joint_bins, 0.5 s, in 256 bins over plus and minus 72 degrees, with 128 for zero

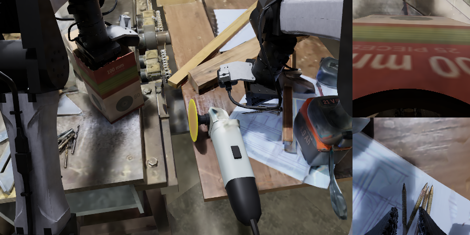R joints 15 122 94 -55 -8 -81, 410 -96 46, 7 16 -99, 99 9 8, 22. L joints 4 129 118 -81 0 47, 430 261 104, -3 0 -100, -69 -72 2, 11. Camera -83 0 567, 63 12 -77, 11 -99 -6

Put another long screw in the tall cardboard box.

128 134 128 128 128 128 59 128 127 127 129 128 128 61
